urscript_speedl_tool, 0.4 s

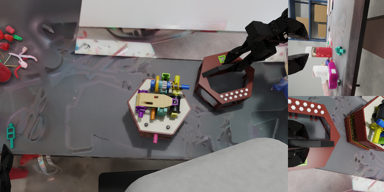R 299 792 372, -49 87 -12, -25 0 97, 18. L -476 814 86, -19 29 94, -98 2 -21, 30. Camera 914, 0 95 31, 100 0 0

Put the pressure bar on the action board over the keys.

speedl(in_tool([0.000, 0.000, 0.000, 0.00, 0.00, 0.00]), a=5) # right
rq_move(255) # right
speedl(in_tool([0.003, 0.014, 0.000, 0.02, -0.08, 0.07]), a=5) # left
rq_move(177) # left
